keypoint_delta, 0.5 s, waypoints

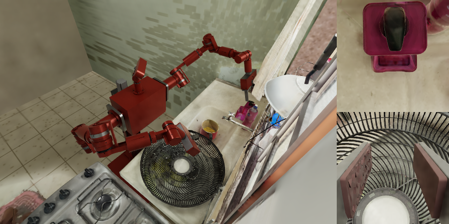R 161 806 534, 54 82 19, 35 -1 -94, 32. L 581 786 947, 29 93 -24, -65 1 -76, 93. Base. Head 42 34. Camera 997, 0 71 71, 100 0 0

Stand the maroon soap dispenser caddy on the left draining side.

R500500500501500496498500504 L512598483500500496501502507 B500500500 E499500
